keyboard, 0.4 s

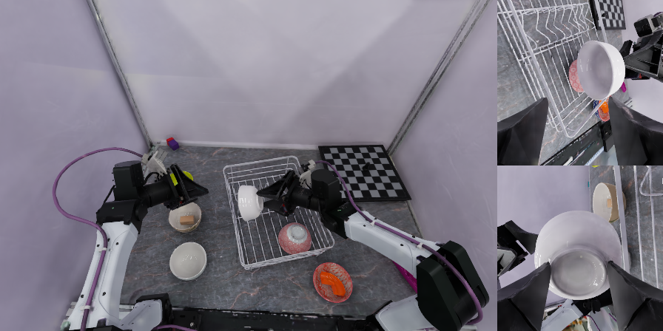R 49 654 433, -80 32 51, 33 94 -7, 58. L -146 602 413, 67 40 63, 62 -77 -17, 60. Camera 885, 0 76 65, 100 0 0

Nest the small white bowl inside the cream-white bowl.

R> d12 f27 w19 k2 q1 j10 x15 L> d40 r9 w27 k13 e6 l18
